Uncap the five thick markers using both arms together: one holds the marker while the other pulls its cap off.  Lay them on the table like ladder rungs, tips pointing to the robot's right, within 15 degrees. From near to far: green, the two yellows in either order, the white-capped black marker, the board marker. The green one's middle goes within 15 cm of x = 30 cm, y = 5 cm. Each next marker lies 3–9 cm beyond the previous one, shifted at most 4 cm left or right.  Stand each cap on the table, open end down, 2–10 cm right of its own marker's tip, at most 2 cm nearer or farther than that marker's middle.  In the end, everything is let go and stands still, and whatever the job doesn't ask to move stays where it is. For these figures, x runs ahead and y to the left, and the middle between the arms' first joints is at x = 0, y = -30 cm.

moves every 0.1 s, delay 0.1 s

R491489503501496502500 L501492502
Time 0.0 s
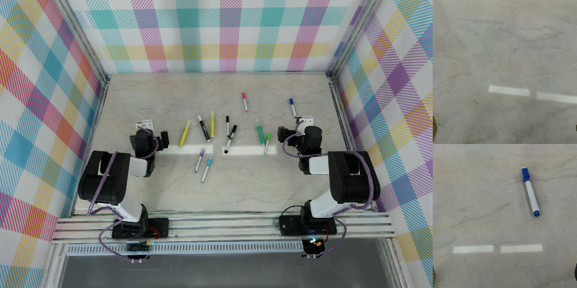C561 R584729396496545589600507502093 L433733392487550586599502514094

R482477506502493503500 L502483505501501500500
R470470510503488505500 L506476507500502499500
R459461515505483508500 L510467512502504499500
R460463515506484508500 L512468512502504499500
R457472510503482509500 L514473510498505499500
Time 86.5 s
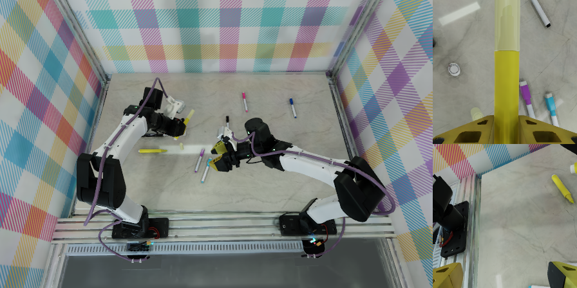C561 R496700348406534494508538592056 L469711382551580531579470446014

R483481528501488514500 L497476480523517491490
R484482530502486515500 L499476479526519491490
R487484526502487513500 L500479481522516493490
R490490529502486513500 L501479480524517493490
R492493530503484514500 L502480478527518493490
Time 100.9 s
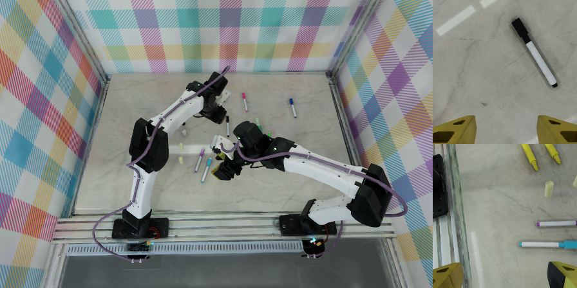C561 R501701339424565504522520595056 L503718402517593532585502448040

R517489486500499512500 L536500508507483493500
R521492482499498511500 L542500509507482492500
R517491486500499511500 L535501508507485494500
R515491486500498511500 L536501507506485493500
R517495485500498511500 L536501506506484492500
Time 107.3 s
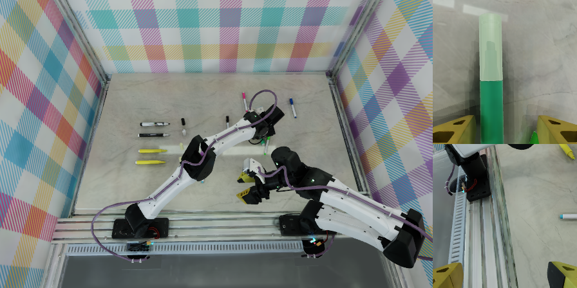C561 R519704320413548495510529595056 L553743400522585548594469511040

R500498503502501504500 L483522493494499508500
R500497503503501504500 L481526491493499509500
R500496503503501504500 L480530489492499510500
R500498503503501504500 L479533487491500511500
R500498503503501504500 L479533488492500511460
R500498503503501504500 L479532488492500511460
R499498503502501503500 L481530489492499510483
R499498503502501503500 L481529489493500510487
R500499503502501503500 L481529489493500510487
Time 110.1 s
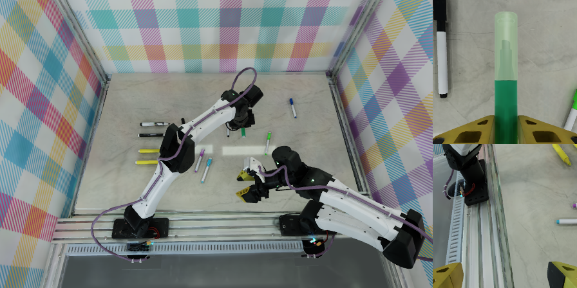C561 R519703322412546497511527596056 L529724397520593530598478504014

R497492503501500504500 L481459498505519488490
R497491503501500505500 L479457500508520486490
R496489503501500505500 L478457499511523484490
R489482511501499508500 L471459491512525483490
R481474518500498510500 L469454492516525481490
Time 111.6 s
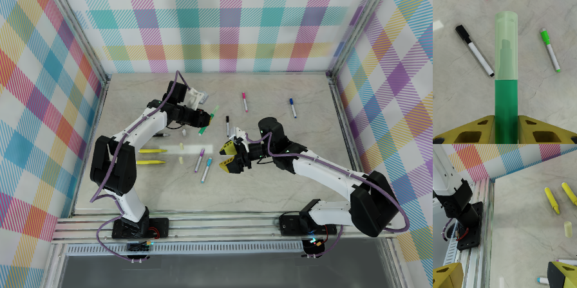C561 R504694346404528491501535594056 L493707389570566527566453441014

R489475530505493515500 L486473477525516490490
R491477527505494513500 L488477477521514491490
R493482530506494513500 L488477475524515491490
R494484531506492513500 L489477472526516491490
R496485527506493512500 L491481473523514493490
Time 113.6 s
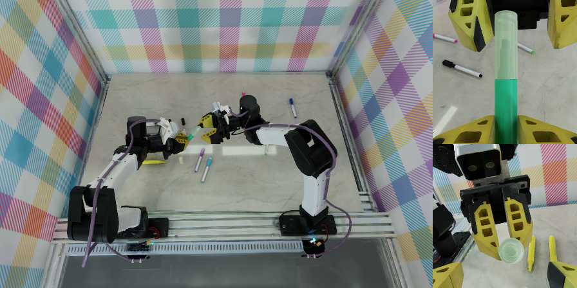C561 R487697371404504474475524594056 L477705367589533532537490408014

R484496504501504501500 L500500495
R484497502501504501500 L500500495
R486498502501504501500 L500500495
R490498504501504501500 L500500495
R495496504501503501500 L500499496
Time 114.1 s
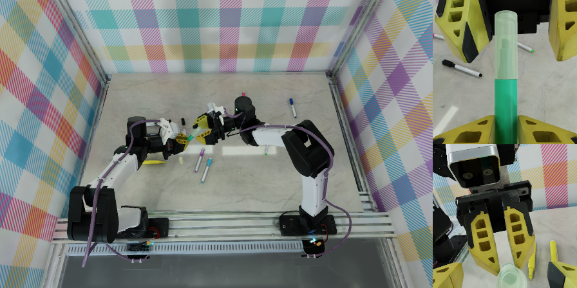C561 R482696370403504474476523594056 L477705367589533532537491407014

R499493504501502502500 L500497498
R502492502 L500498499
R502492502
R501493502
R501494502
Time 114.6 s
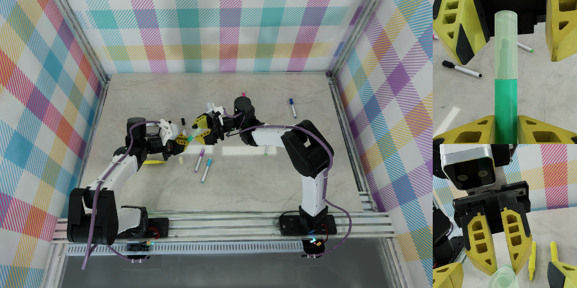C561 R482696370403504474476524594056 L477705366589533532536493407014

R500494502
R500494502
R500494502
R501494502
R501494502
R501495501
R500495501
R501495501
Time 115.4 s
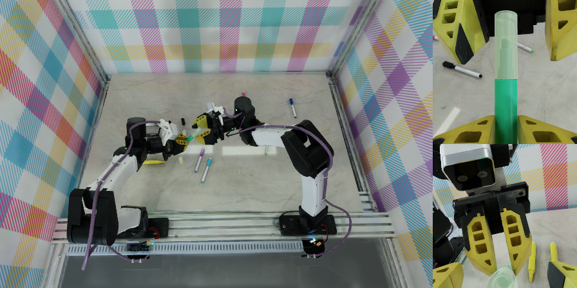C561 R482696370403503474476523594056 L477704366589533532536493407014

R501495501
R501495501
R501495501
R500495500
R500496501
R500496501
R501496501
R501496500
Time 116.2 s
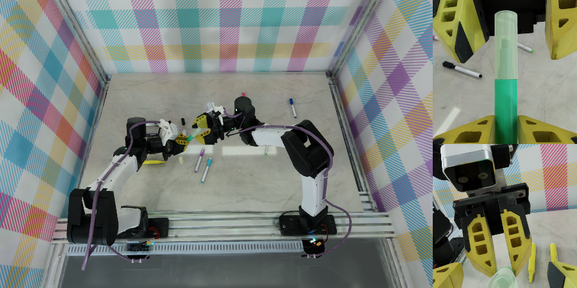C561 R482695370403503474476523594056 L477705366589533532536493407014

R500497500
R500497500
R501497501
R501497501
R501497501
R501497500
R500497500
R500497500
R501497501
R501497501
R501497501
R500497500
R501497500501500501460
R500497500501500501460
R501497500501500500464
R501498500501500500484
R500498501501501500488
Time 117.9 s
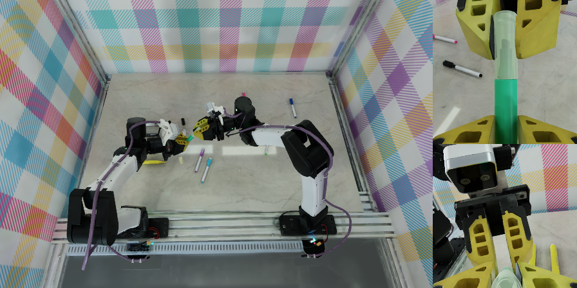C561 R482695370403503474475522594014 L477705366589533532537493407014

R500498501500501500488
R500498501500501500488
R502491504503502502490 L499508497496498501490
R504483508506503504490 L496516496492497502490
R507473512509504507490 L493527492487495504490
R510464516513506509490 L490538489482493506490
R513453520516508512490 L487548485477491508490
R516441524520509515490 L484559480471490510490
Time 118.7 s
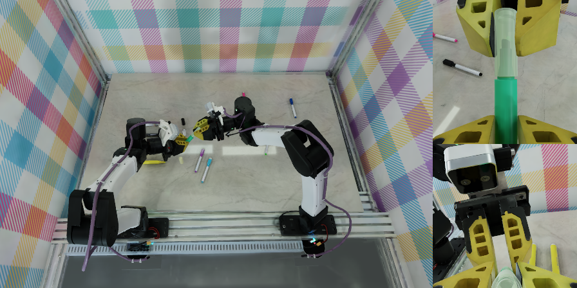C561 R482695370403503475476522594014 L476706366588534533538491408014

R510441521519510514490 L483557480471491511490
R499449511514509510490 L484542488478494511490
R485478503505508502490 L480529498490497514490
R474502500498509496490 L475522505497500518490
R468515498495509493490 L473514510503503519490
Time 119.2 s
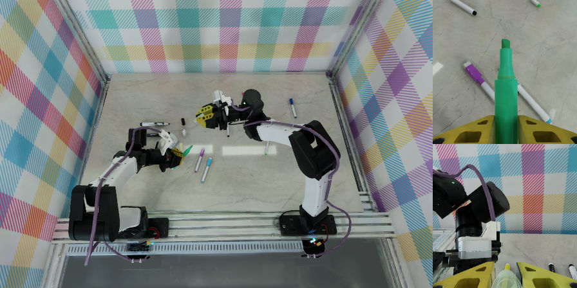C561 R483683376401497485485508599014 L469723359579555528548473417014

R467524497494510489490 L471512508504506520490
R468530500493512486490 L469515502503508521490
R471533502493512485490 L471517498501509520490
R473539499494512483490 L470517493500512520490
R474544497496513480490 L469517490499514520490
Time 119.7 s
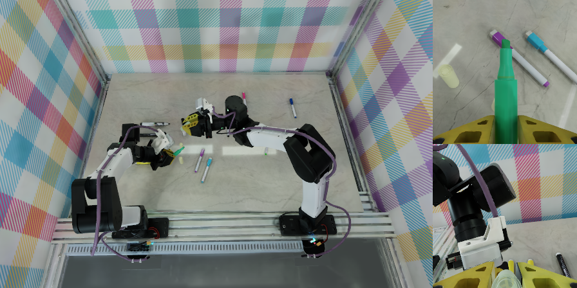C561 R472690372400507493494517598014 L460725362569567527547487413014

R478543497497511481490 L472514490498513518490
R481547494498510479490 L472513485496516518490
R484550492499510478490 L471512481495519517490
R489545494500509480490 L474510483495517514490
R492546490501507478490 L474510477493519513490
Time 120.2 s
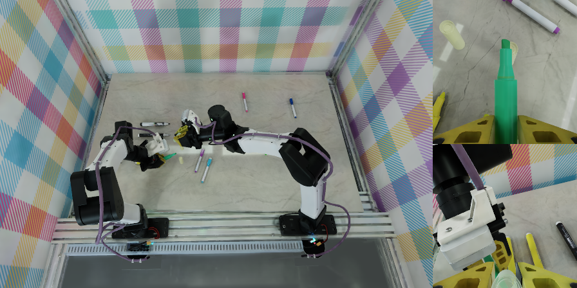C561 R464702367404527503509522597014 L450729359558579519535497406014

R494547488503507477490 L474509472491522513490
R496539491503506480490 L478507476491519510490
R499543487504505478490 L480506474491519508490
R503547485505504476490 L481505471490520507490
R503538490505503480490 L485504476491516505490
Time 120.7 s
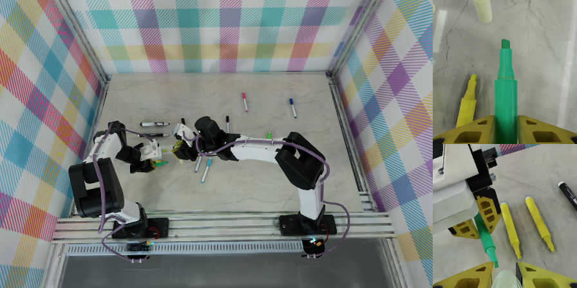C561 R462715361413548509520518596014 L442731354550586505516497401014

R507540487506502478490 L487510479492514504490
R510542486507502476490 L490517482493512503490
R512547484509502476490 L492522484493509503490
R513551483509501477490 L495526486493507502490
R512552490507500483490 L497525488494505502490
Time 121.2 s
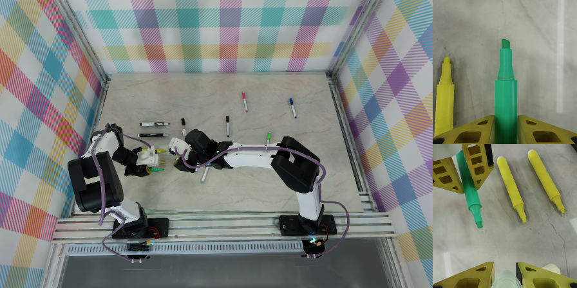C561 R463728353428568515526506596014 L438736349547588496502494400014

R513552497505500488490 L497523492495503502490
R512548501503500491490 L497519494496502502490
R509540501503500494490 L497517494496502501490
R504528502503499497490 L497515493496502501490
R502521501503499498490 L498514493495502501490
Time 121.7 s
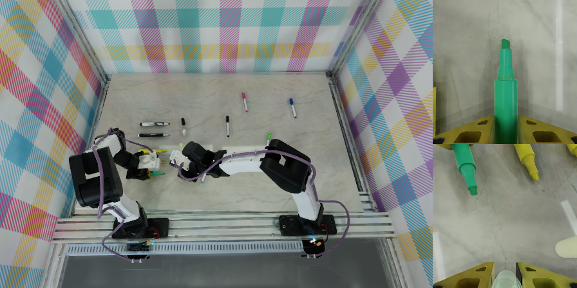C561 R466740351435574517527502596014 L438741349546588496501494400014

R503521501502499498490 L498514492495502501490
R506523499501499496490 L498514492495501501490
R509526498500499494490 L497514490494502501490
R511527497500499493490 L496513489494502502490
R511524497500499494524 L496511490494502502519
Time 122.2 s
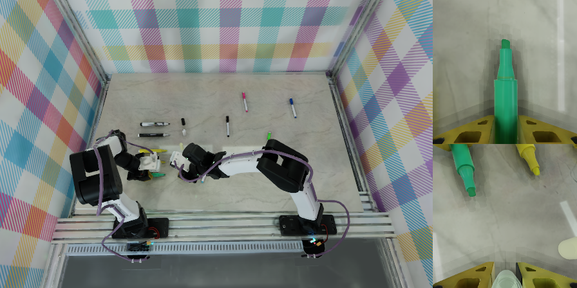C561 R465743351435574517527501596014 L437743349546589496501495400014

R511524497500499494524 L497509490494501502519
R511524497500499494518 L497509490494501502516
R508520498501499495500 L498508490494501501500
R507518498501499495500 L498507490494501501500
R507517499501499495500 L498507490493501501500
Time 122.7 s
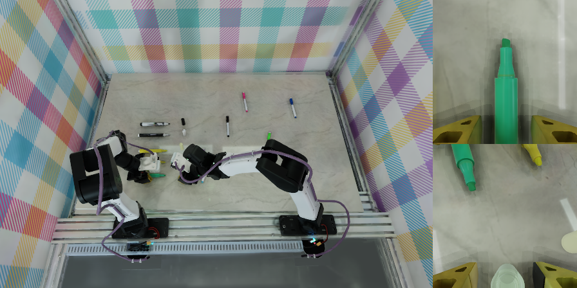C561 R466744351436575517527501596036 L437744349545589496501495400032

R507517499501499496500 L498507490493501501500
R508502499501499497500 L497492492495501501500
R508485500501498499500 L495478495496501500500
R512468501501499500500 L493459494496501500500
R515451500 L491445494497501500500
R516437502501499501500 L491443489494500499500
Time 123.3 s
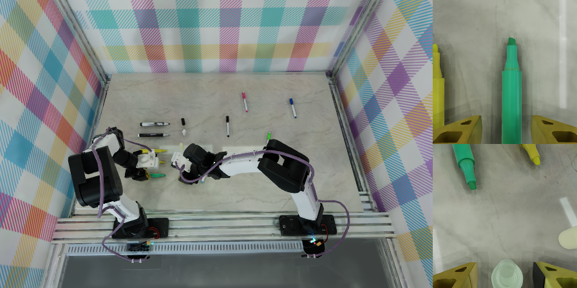C561 R468739351436575518527501596036 L435735352545590500502499400032

R517435502 L492447483489499497500
R528455502499498498500 L484461480484496496500
R539474501498497496500 L476472480483493496500
R545491499497497494500 L473483480482492496500
R551502496497496494500 L470492479481492496500
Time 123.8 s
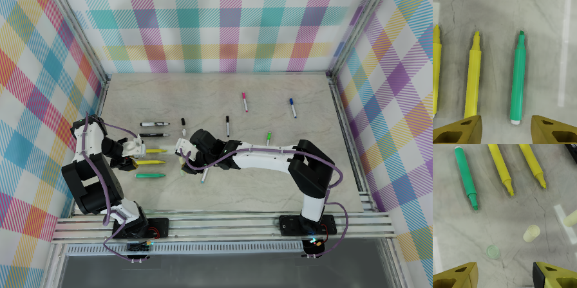C561 R474720353434572521530500595036 L427720353545589501510496401032

R551505494497495496500 L469494480482492495500
R547503493498495498500 L470495481484493496500
R539498495499495501500 L473496480485494496500
R530497494500494502500 L479497480486496495500
R525498493500494502500 L483498480486497495500
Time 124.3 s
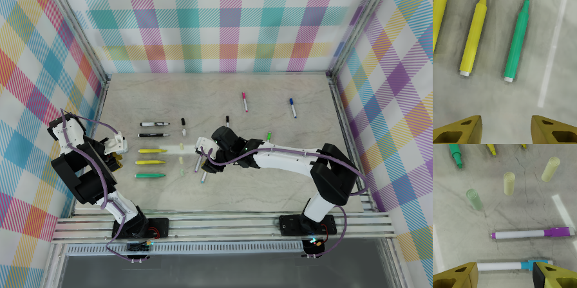C561 R492721354437575520531500595036 L413719351547588499525486404032

R517498494500495502500 L490498482488499495500
R508497494501495502500 L495499488492501497500
R502497495501496502500 L497500493495502498500
R501498495501496502500 L497501497496502499500
R500498496501496502500 L496502499498501500500
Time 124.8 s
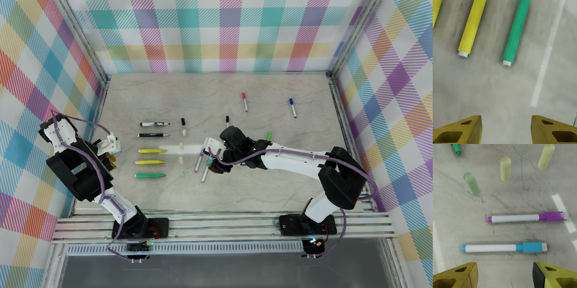C561 R497722354436575520530500595036 L408719350548588498529483406032

R500498496501497501500 L494503501499501500500
R499498496501497501500 L493503504501501501500
R499498497501497501500 L493503504501501501500
R499498497501497501500 L495502502
R499498497501497501500 L497502500
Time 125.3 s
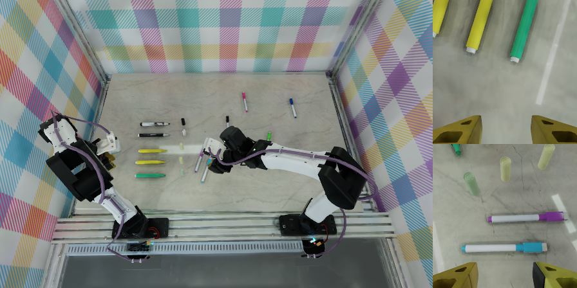C561 R497722354436575520530500595036 L407720352545589501530487405032

R499498497501497501500 L498501499
R499498497501497501500 L499501498
R499498497501497501500 L500500498498501498500
R499498497 L500500497498501498500
R499498498 L500500497497501498500
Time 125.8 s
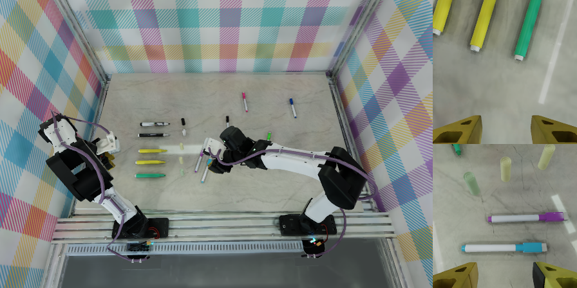C561 R497722354436575520529500596036 L406720352545590502530487405032

R500498498 L500500497497501498500
R500499498 L500500497497501498500
R500499498 L500500497497501498500
R500499497 L500500497497501498500
R500499498 L500500497498501498500
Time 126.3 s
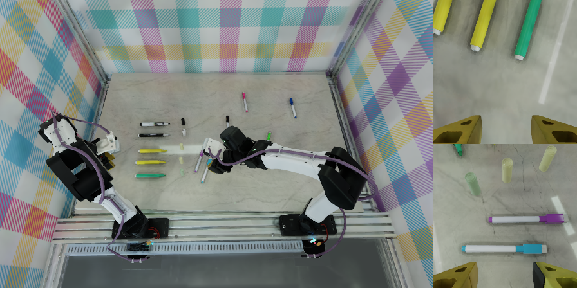C561 R497722353436574519528499596036 L406720352544590502530488405032

R500499498 L500501497497501498500
R500499498 L502501496497500498500
R500499497 L502500496497500498500
R500499498 L502500496497500498500
R500499498 L502500496497500498500
L502500496497500498500
R500499498 L502500496497500498500
L502500496497500498500
L502500496498500498500
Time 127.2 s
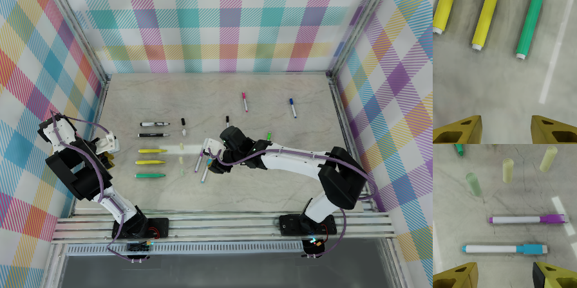C561 R497721353436574519528499596036 L406720353545589502529487405032

L502499496
L502499497
L502499498
L502500498
L502500499
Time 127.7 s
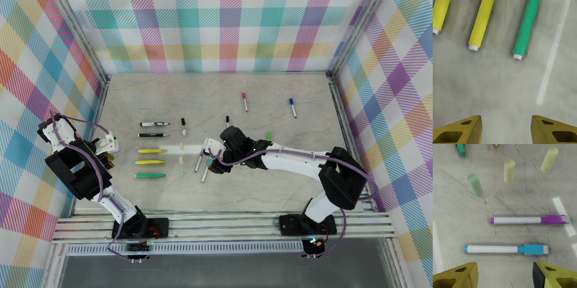C561 R496721353435574519527499596036 L406720352546589501529486405032

L501500499
L501500499
L502500499
L501500499
L501500499
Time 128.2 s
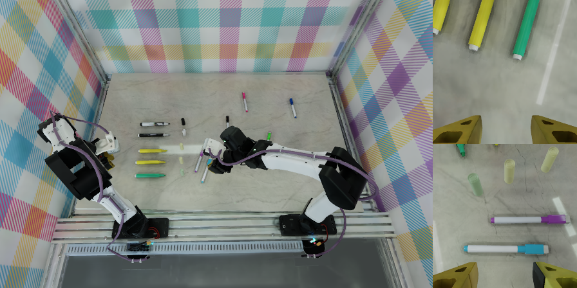C561 R497721353435574519527499596036 L406720352546589501529486405032

L502500499
L502500499
L501500499
L502500499
L502500499
